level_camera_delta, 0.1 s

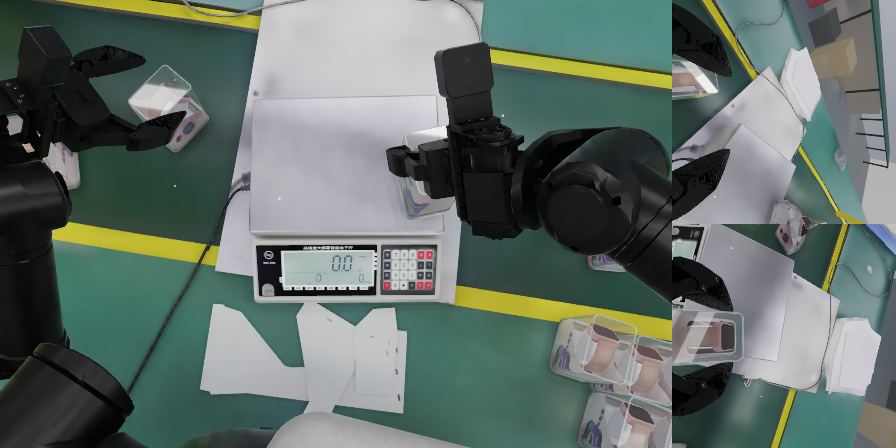R 121 760 267, -10 88 47, 98 0 21, 67. L -226 773 356, 65 58 50, 61 0 -79, 92. Camera 1008, 0 98 21, 100 0 0

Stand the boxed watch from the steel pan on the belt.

R535501494500504500459
